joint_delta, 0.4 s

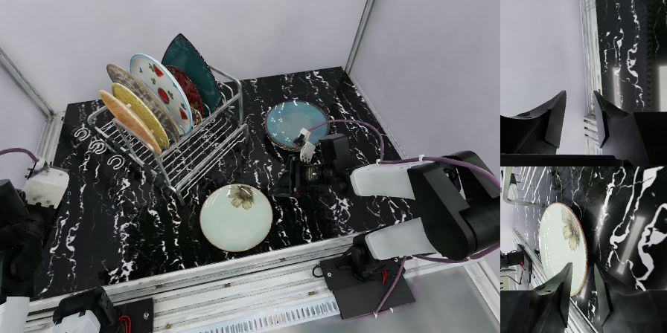R joints 8 77 20 12 -44 27, 235 -142 55, 42 75 -52, 20 -63 -75, 26. L joints 7 31 40 -43 -20 40, 186 412 200, 72 43 -54, -7 -74 -67, 36. Camera -120 2 716, 56 -11 -82, -20 -98 0

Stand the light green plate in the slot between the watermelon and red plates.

R515541480590499522501 L500500500500500500499
